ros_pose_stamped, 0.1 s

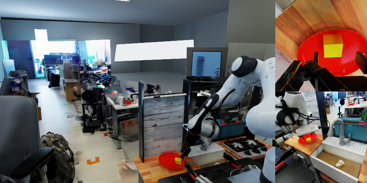R 559 41 71, 18 34 -92, -86 51 2, 68. Camera -349 609 747, 94 -27 -23, -27 -96 0
pose: {position: {x: 0.5593, y: 0.0410, z: 0.0712}, orientation: {x: -0.484, y: 0.853, z: 0.103, w: 0.166}}
gripper: {position: 0.0678}

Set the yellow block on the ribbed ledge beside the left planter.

pose: {position: {x: 0.5651, y: 0.0507, z: 0.0425}, orientation: {x: -0.494, y: 0.848, z: 0.098, w: 0.165}}
gripper: {position: 0.0674}
